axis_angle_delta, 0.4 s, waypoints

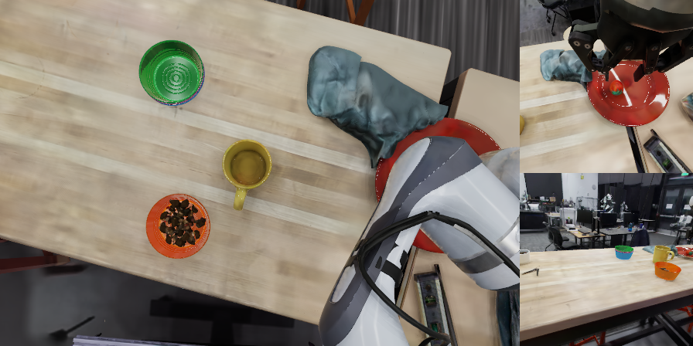R 485 -447 101, 0 0 -100, -42 -91 -1, 61. Camera 455 -133 823, 5 0 -100, 5 -100 0

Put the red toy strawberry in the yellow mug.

position: -0.2 0.2 -6.8; rotation: 0.34 0.94 0.05 0.1; gripper: 6.2
